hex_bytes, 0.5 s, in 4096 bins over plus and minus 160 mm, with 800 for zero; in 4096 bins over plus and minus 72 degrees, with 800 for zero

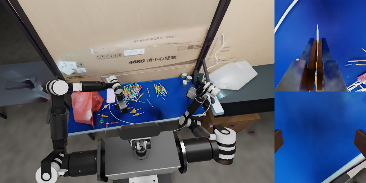R 419 1167 615, 2 100 2, 79 0 -62, 74. L -141 1138 545, 0 100 0, -40 0 91, 1. Camera 1218, -2 85 53, 100 3 0

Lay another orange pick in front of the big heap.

8008008008008008000005824CDA228017FF86AFFF
